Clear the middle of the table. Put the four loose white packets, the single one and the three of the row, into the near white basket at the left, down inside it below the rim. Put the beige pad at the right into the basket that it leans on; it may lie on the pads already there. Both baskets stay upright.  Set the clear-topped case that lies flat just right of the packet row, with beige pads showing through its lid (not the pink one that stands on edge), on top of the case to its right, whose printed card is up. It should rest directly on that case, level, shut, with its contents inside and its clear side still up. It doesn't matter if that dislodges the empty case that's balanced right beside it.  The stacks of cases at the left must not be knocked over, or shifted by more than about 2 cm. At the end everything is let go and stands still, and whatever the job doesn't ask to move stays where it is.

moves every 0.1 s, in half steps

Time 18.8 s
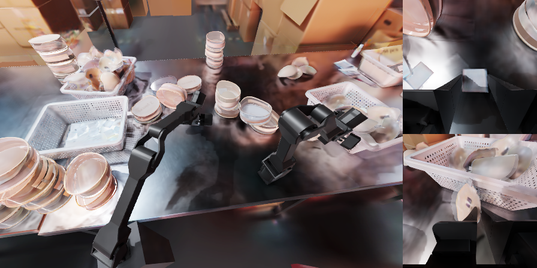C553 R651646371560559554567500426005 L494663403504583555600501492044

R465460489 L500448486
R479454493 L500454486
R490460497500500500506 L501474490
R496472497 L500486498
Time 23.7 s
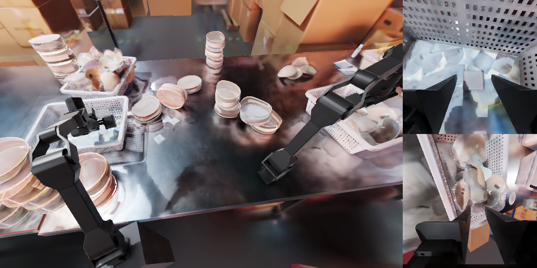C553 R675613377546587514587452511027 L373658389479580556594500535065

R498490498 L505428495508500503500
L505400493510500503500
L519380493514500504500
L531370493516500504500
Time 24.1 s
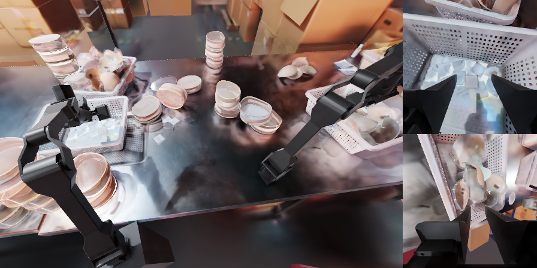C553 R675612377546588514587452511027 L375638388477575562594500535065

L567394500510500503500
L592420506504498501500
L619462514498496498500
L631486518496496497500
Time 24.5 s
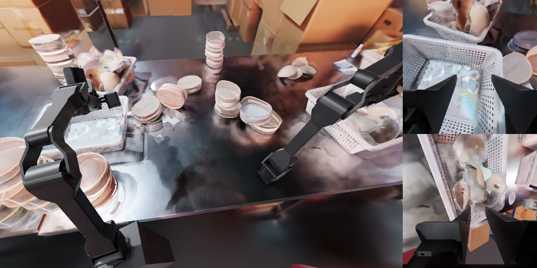C553 R675612377546588514587452511027 L395624390476573564593499536065

L636504520494496497500
L636506520494496497500
L636510520494496497500
L636512522494496497500
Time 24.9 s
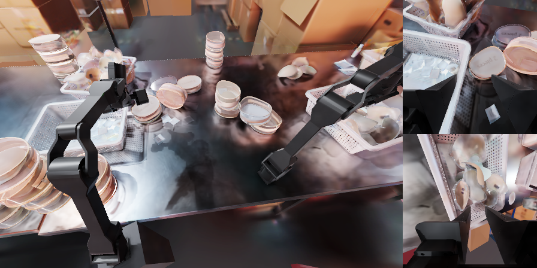C553 R675612377546588514587452511027 L423625395475576561592499538065

L630528526494496497505
L625542531494494497505
L606572538494494497500
L591592542494496497500
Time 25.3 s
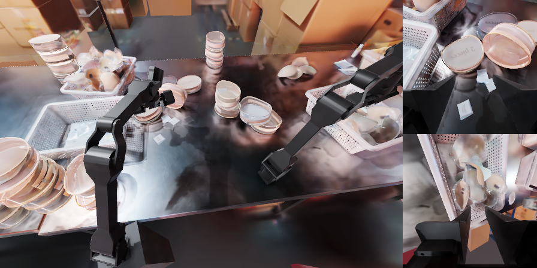C553 R675612377546588514587452511027 L447636402475578557591499541071

L559604541494496497500
L535604538494496497500
L516584531
L506566525498498500500
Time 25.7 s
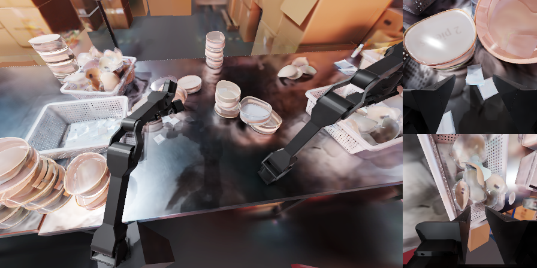C553 R675612377546588514587452511027 L453654408475580554590500543071

L504538515
L503522509
L500510502
hold
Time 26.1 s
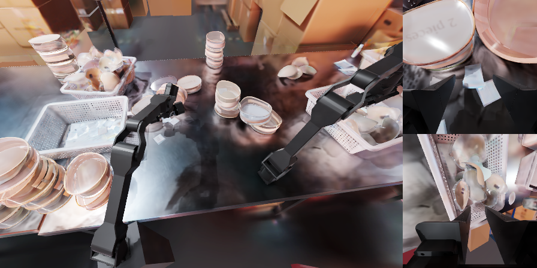C553 R675612377546588514587452511027 L453659410474580554590500543071

hold
hold
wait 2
L495514507498496498500
L492528515498494498500
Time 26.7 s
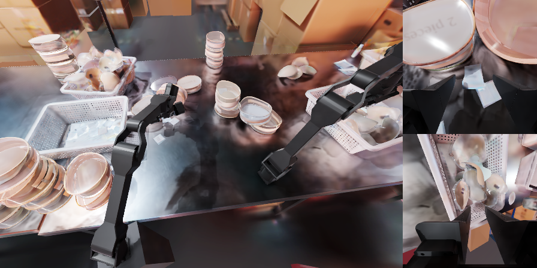C553 R675612377546588514587452511027 L453661411474581553589499545071

L492532513498494500500
L497528508
L499522504
L500520502
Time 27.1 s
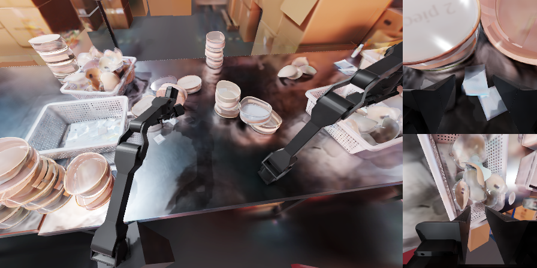C553 R675612377546588514587452511027 L452666412473581552589500547071

L500514500498500500495
L500506498498500500495
L500506498498500500491
L500506498500500500491
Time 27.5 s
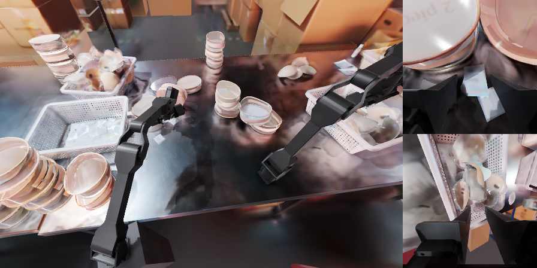C553 R675612377546588514587452511027 L452666412473581552589499547057

L500506498500500500495
L500508498498500500491
L498506498498500500491
L502502500498500500491
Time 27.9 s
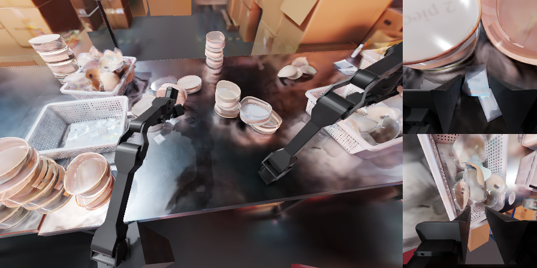C553 R675612377546588514587452511027 L452666412473581552588500547048

L502504500500500500491
L502502500500500500495
L500504498500500500491
L504502501500500500495
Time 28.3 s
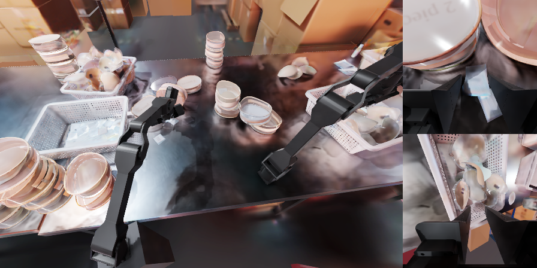C553 R675612377546588514587452511027 L452666412473581552588500547047

L500504498500500500495
L502492500500502500495
L502484498500502500506
L503468492
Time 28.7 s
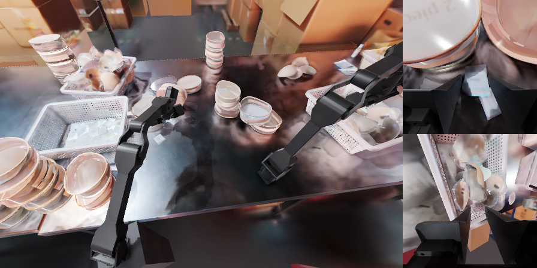C553 R675612377546588514587452511027 L452665411473582551588500547047

L506454489
L508450489
L510454487
L505474493
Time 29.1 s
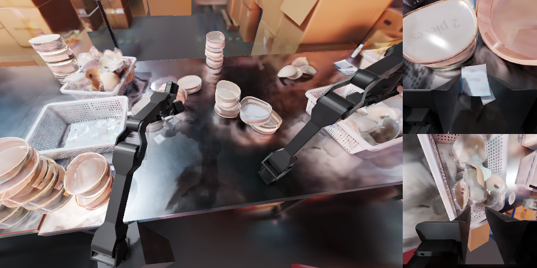C553 R675612377546588514587452511027 L453657409473582551589500546047

L504488499
L500496502
L500496502
L500496502
L502494500
hold
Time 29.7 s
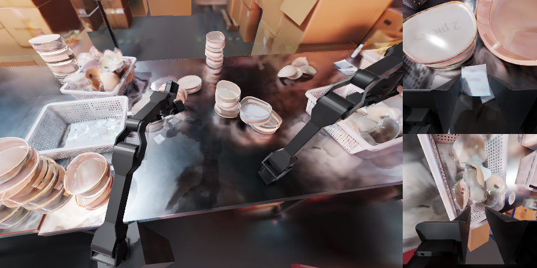C553 R675612377546588514587452511027 L453657409473582551589500546047

hold
hold
hold
L499482494
L496464487
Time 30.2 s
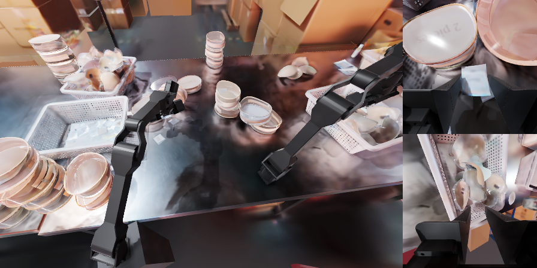C553 R675612377546588514587452511027 L453654408473581552589500546047

L488434474502502500500
L479412466504502501500
L452402458506504503500
L428400455508506503500
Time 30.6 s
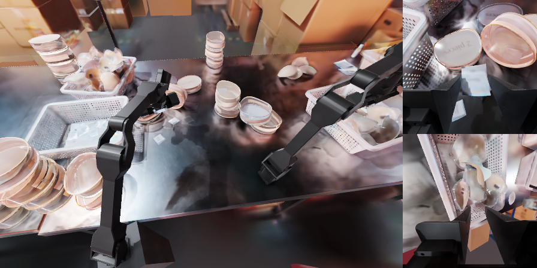C553 R675612377546588514587452511027 L447637402473579555589499545047

L399422459506506503500
L382442464506504503500
L369468470506504503500
L366484476505504505500
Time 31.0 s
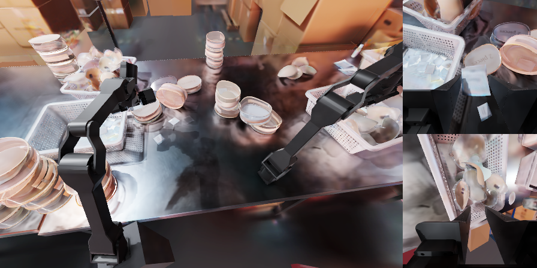C553 R675612377546588514587452511027 L422626395473577559591499542047

L364490480505504505500
L366494480504506503500
L364494480504506503500
L362496479504504503500
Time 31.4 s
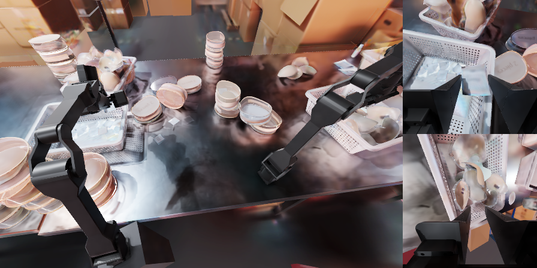C553 R675612377546588514587452511027 L395624391474574562592500539047

L373520483504504503500
L381542486506506503500
L412584493496504499500
L437612499486502496500
